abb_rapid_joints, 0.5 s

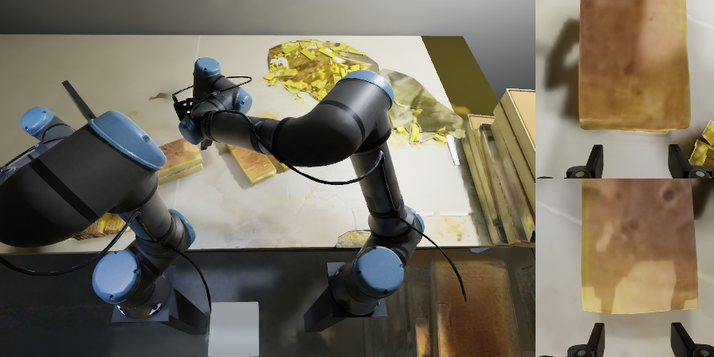R joints -39 -124 -84 -57 103 -64, 505 183 91, -11 23 -97, 91 42 0, 58. L joints -41 -85 -132 -58 77 115, 377 461 93, 11 -23 -97, -91 -42 0, 58. Camera -187 -28 988, 51 -3 -86, -2 -100 2
T_ROB_R: MoveAbsJ [-38.9,-123.8,-83.9,-57.1,102.5,-63.7], vmax, fine, tool0;
T_ROB_R: g_MoveTo 57.5;
T_ROB_L: MoveAbsJ [-40.8,-85.1,-131.8,-57.9,77.3,114.6], vmax, fine, tool0;
T_ROB_L: g_MoveTo 57.5;

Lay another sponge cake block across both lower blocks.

T_ROB_R: MoveAbsJ [-38.9,-124.9,-84.8,-55.2,102.5,-63.7], vmax, fine, tool0;
T_ROB_R: g_MoveTo 58.3;
T_ROB_L: MoveAbsJ [-40.8,-86.9,-133.1,-54.9,77.4,114.6], vmax, fine, tool0;
T_ROB_L: g_MoveTo 57.6;
